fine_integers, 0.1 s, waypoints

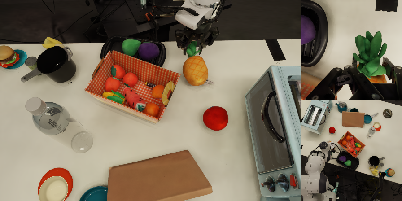R 424 -58 87, 0 0 -100, 32 95 0, 51. Camera 806 -366 631, -42 16 -89, 38 92 -2
42434,-5795,8713,5072,30960,-6,5122

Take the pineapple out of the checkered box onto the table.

43344,-5575,8474,5182,30949,10,1174
